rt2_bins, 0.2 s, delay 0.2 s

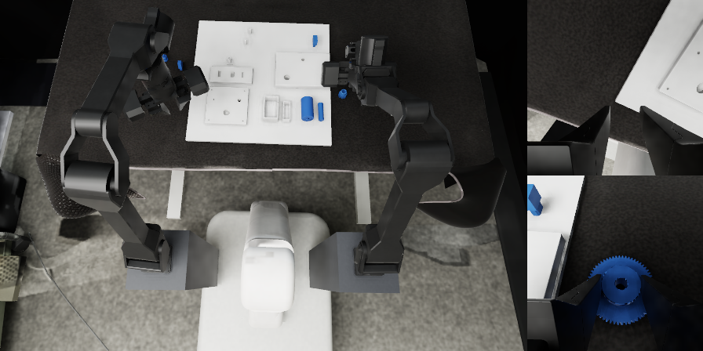R 513 -238 24, 71 1 -70, 2 -100 0, 30. L 340 216 111, 0 0 -100, 42 -91 0, 24. Camera -46 -7 838, 29 1 -96, 1 -100 0

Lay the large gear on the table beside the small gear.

0 128 128 128 128 128 128 121 128 128 128 128 128 128 182
